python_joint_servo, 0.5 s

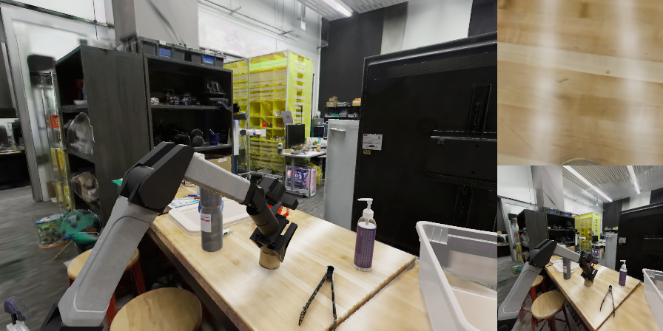R joints -14 124 94 -22 -3 0, 511 -119 30, 61 -9 -79, -20 -98 -4, 61. Camera -112 -424 446, 83 52 -20, 53 -85 0
arm.servo_j([-0.249, 2.163, 1.642, -0.387, -0.061, -0.009])
arm.gripper.move(0.061)

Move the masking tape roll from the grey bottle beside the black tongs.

arm.servo_j([-0.253, 2.196, 1.643, -0.315, -0.027, -0.021])
arm.gripper.move(0.051)
